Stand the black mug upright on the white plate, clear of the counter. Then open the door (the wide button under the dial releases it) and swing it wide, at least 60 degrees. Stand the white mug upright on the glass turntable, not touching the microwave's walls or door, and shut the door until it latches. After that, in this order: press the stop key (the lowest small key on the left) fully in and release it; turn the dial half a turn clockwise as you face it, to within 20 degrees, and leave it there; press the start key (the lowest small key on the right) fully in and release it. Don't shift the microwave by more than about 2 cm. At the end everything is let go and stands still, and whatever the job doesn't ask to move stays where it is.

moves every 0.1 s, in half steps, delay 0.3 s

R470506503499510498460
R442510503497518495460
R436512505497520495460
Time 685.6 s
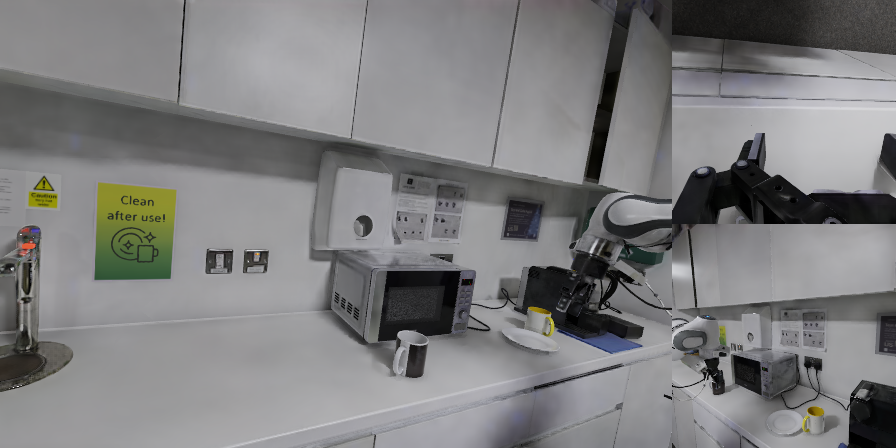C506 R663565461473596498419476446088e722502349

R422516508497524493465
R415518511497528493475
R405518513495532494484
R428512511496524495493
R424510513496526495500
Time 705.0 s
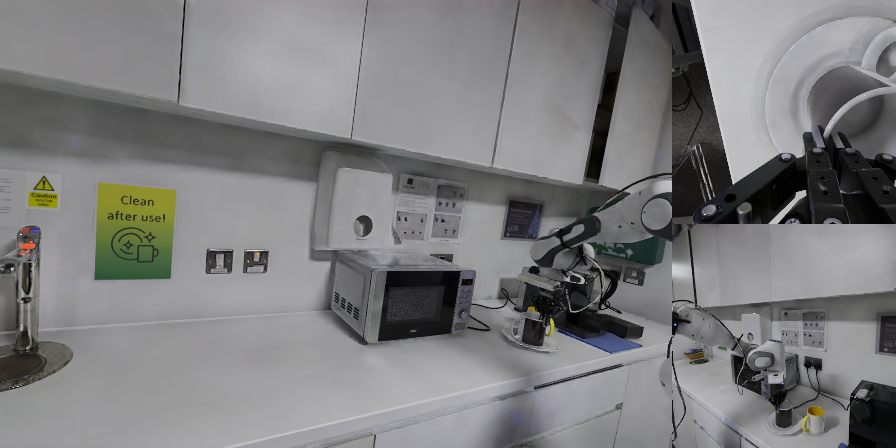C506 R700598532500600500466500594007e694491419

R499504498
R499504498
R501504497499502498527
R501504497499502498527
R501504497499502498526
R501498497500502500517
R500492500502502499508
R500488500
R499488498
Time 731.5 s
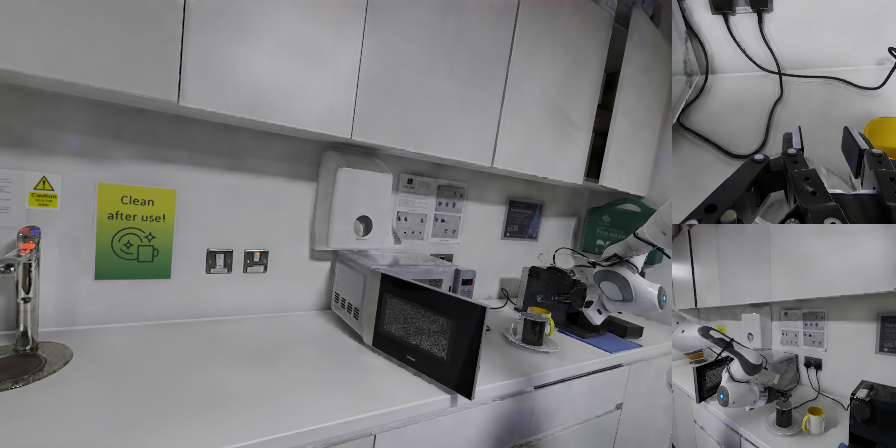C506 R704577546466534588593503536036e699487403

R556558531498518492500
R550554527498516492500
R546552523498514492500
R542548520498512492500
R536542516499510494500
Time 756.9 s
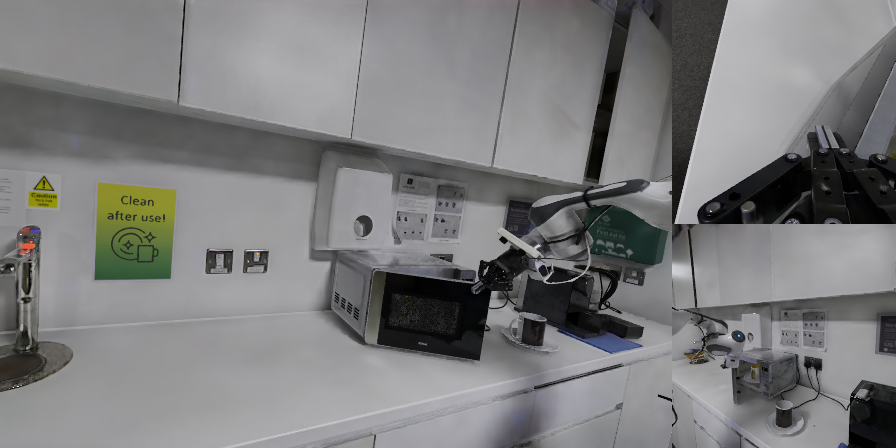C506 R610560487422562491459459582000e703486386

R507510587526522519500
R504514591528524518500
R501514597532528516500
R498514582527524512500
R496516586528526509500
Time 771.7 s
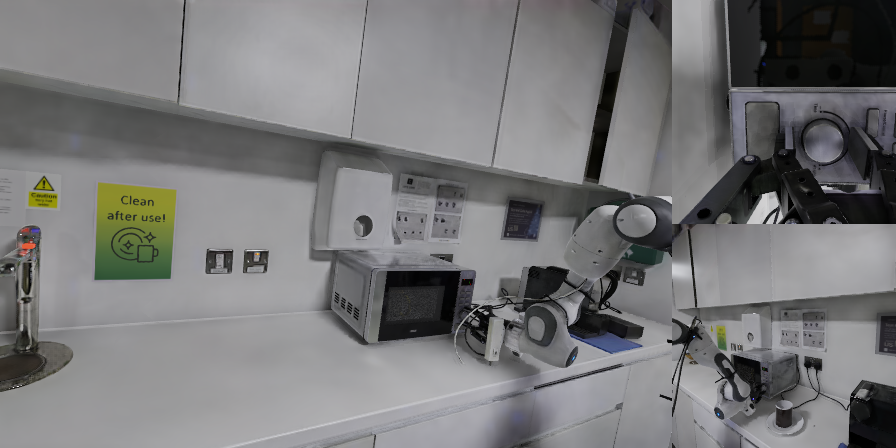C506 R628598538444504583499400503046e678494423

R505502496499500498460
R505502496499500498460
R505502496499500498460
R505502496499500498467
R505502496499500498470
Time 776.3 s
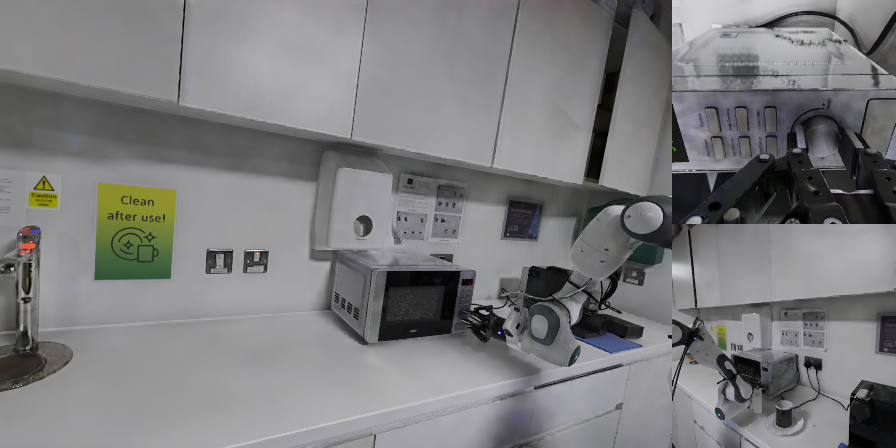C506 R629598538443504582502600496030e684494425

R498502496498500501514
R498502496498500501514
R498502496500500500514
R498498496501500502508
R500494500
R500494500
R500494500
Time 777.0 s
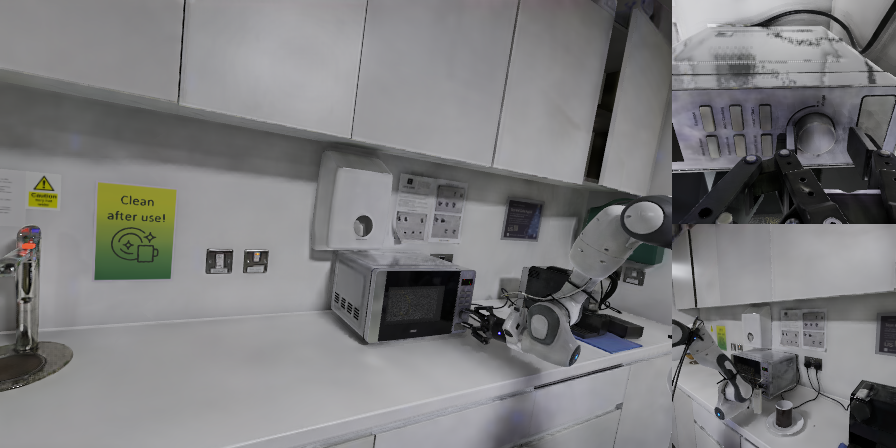C506 R629599537443506582503600495044e684494425

R500494500
R500494500
R500494500
R500494500
R508496483
R515496466
R522498457
R525496453
R525470458502498499460
R522448466504494498460
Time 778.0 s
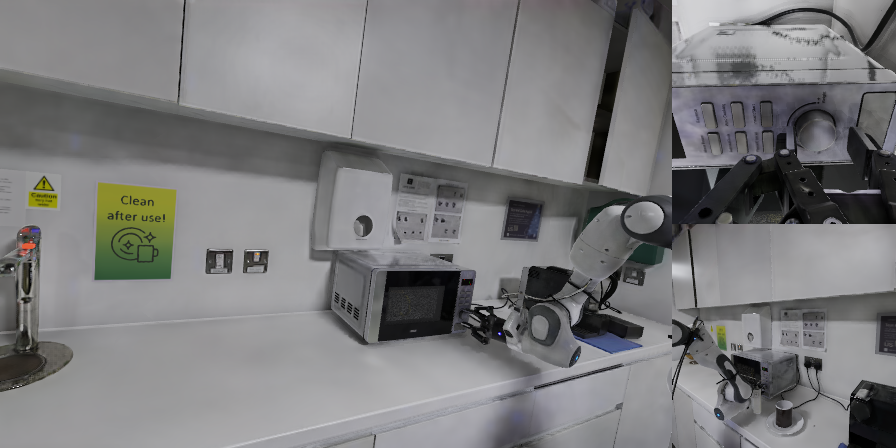C506 R629599535442505582502600495044e684493424

R517434475504492500460
R515434480502492499469
R509456491499494498478
R504480500497498497487
R498496514
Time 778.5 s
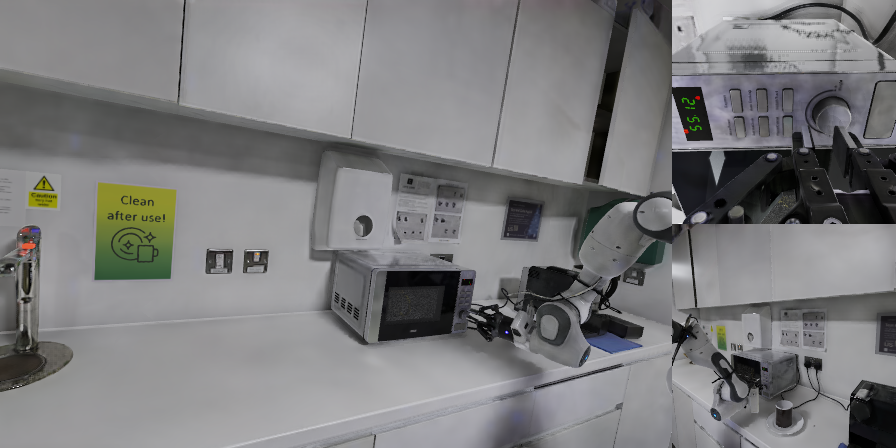C506 R631592532440502580500600498013e686491419

R493506523
R492508526
R489510529
R487516528496498495500
R487518524496498495500
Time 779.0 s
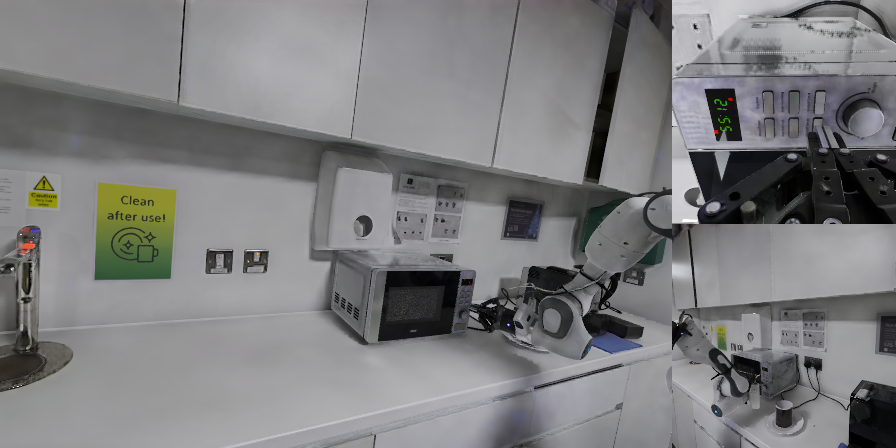C506 R631587533439501580500600499000e687490416

R488520521496498495500
R489520518494498496500
R488518517494498496500
R488518517496498495500
R487516515496498495500
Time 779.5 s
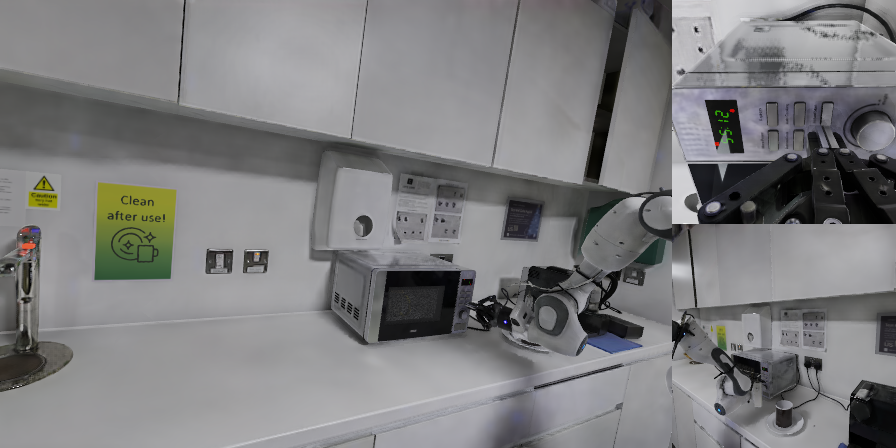C506 R630587536440500580500600499000e686490417

R489518514496498495500
R488518512496498495500
R488518512496498495500
R488518512495498494500
R489518510495498494500
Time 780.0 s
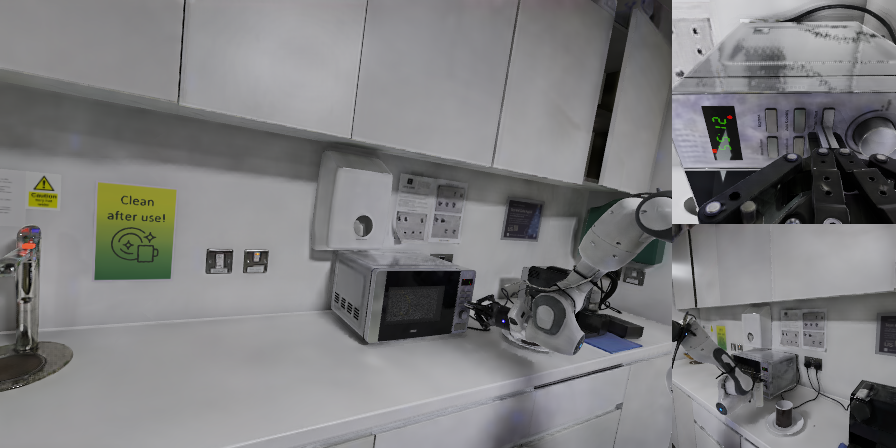C506 R629587538440500580499600499000e686491419

R489516510496498495500
R491516509496498495500
R491516509496498495500
R491516509496498495500
R490514507
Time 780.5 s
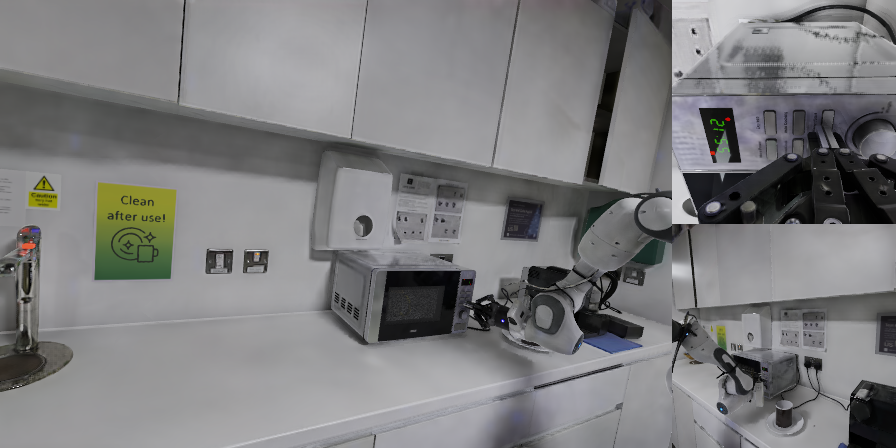C506 R629587538440501580500600499000e686491419

R491512509
R491510509
R491508509
R493506508
R493506508
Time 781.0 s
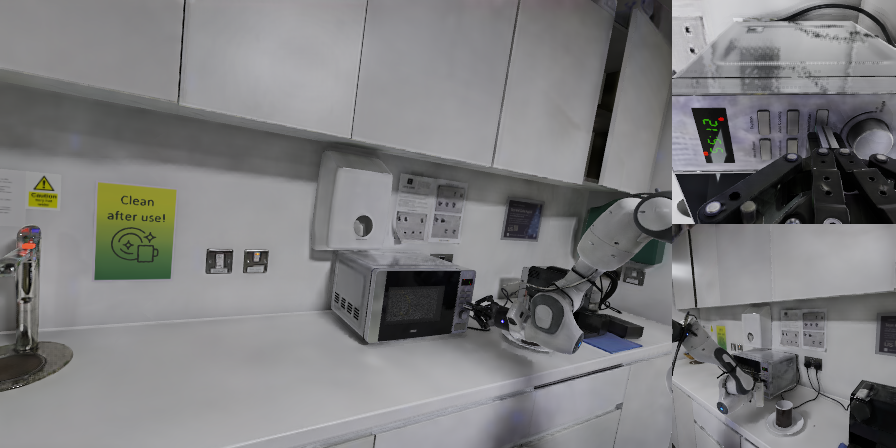C506 R629588538439503579501600498000e686491419

R493504508
R493504508
R493504508
R493504508
R493504508
R493504508
R493504508
R503504483
R516504458
R527490435498500501540
R539472413500500500540
R546454408501500502540
R548442405503502501540
R548442409503502501540
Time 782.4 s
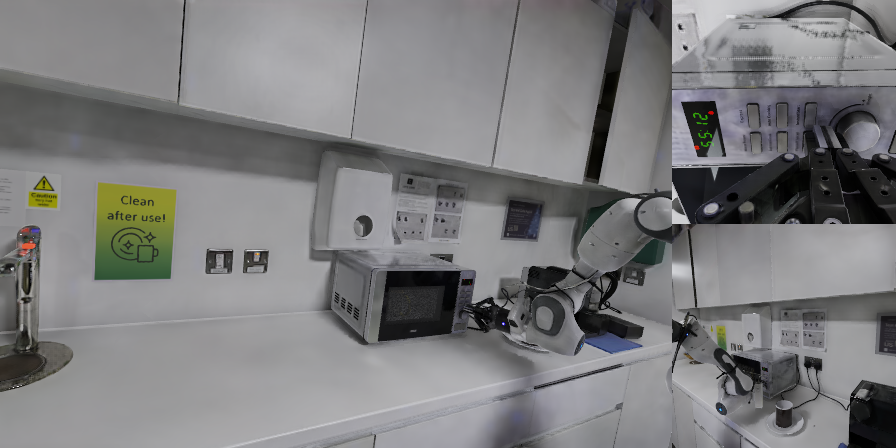C506 R629590535439505579502600496012e686490417

R545448415503502501540
R542456423501502502540
R538464434501502502540
R533470443501502502532
R531476448501502502523
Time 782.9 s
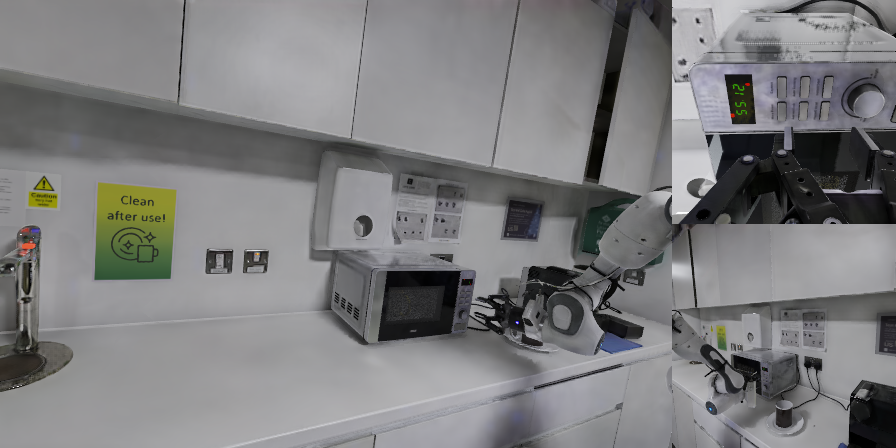C506 R634583525439505579503600496056e689487404

R529480453503502501514
R528480456503500501505
R528482456
R528480456
R526484461
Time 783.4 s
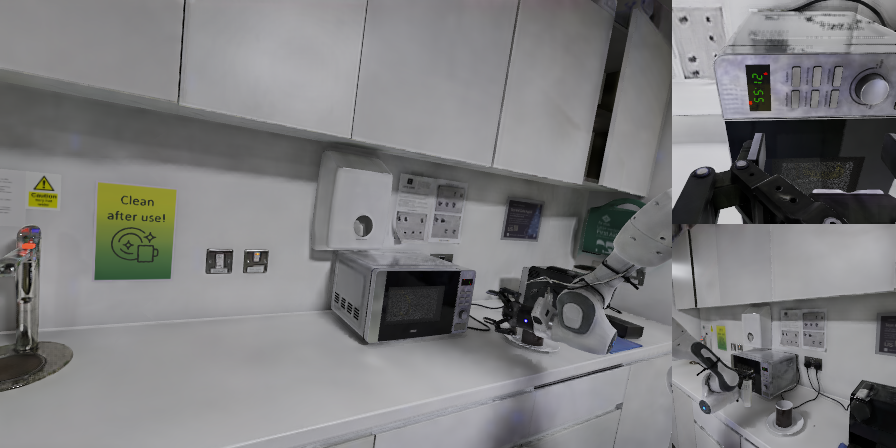C506 R636580520439505579503600496088e691486397

R523486465
R521490470
R520492473
R521492475
R521492475
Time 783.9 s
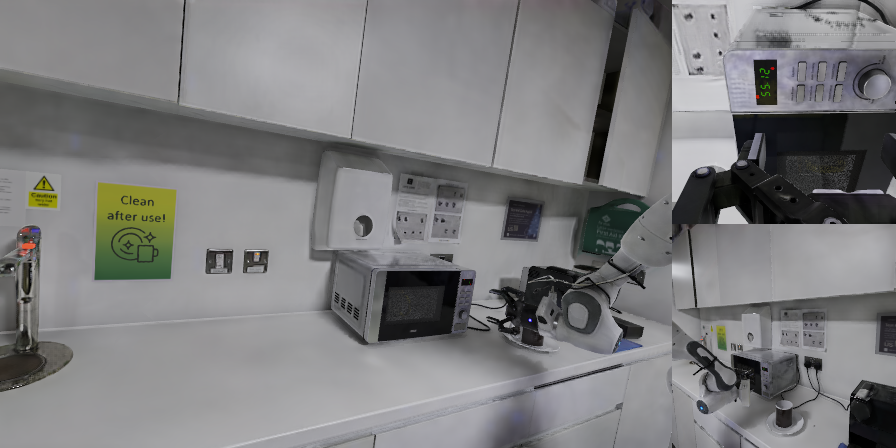C506 R637579518438505578503600497088e692485393

R519492478
R514492483
R507492490
R503496497
hold
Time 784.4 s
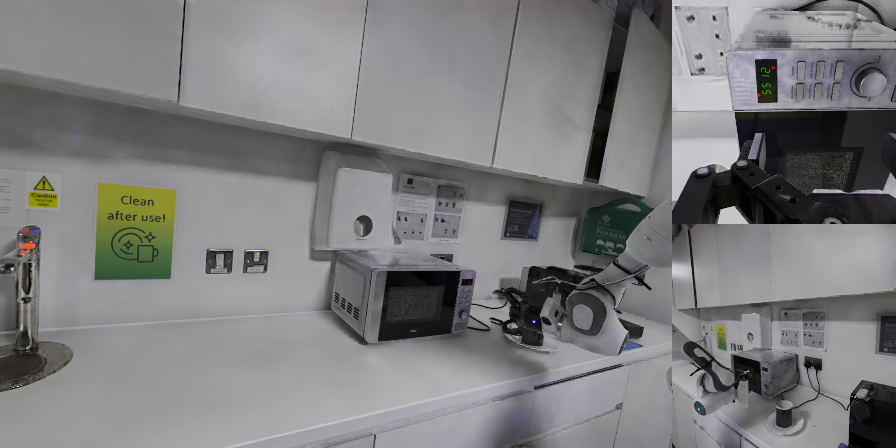C506 R639578515439504579503600496088e693485390

R497502503
R498502505
R498502505
R498502505
R498502505
R496502506
R496502506
R498504505
R498504505
R498502505
R498502505
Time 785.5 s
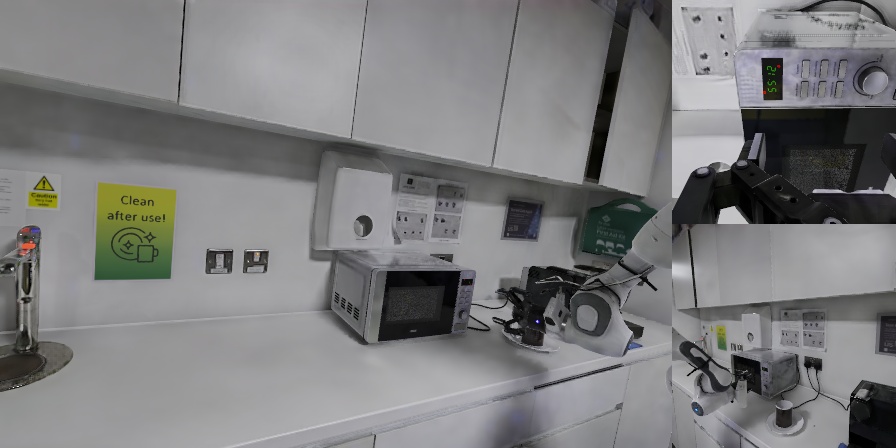C506 R640577514439504579502600497088e693485388

R497500503
hold
hold
hold
hold
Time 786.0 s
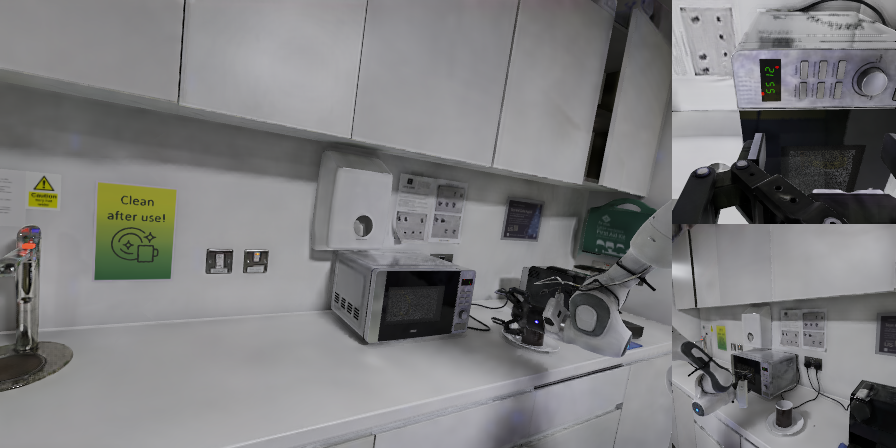C506 R640578515439504579502600497088e693485389

hold
hold
hold
hold
hold
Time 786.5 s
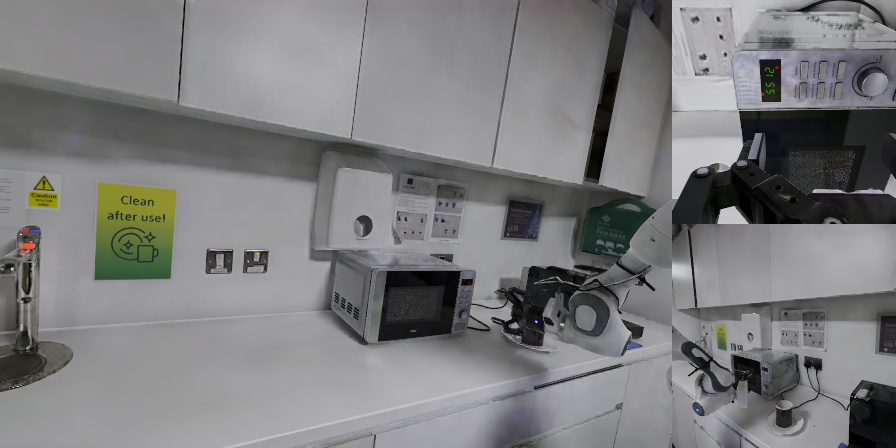C506 R640578515439504579502600497088e693485389

done
